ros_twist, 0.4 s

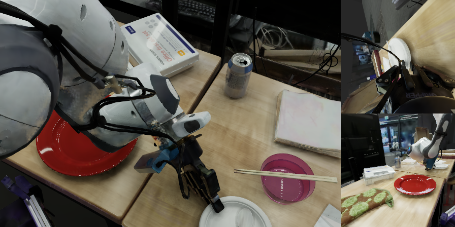R 405 -82 22, -3 -82 -57, 2 57 -82, 22. Camera 142 -252 719, 39 48 -78, 78 -63 0

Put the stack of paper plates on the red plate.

twist: {linear: {x: 0.001, y: -0.002, z: -0.001}, angular: {x: 0.00, y: 0.00, z: 0.00}}
gripper: {position: 0.020}
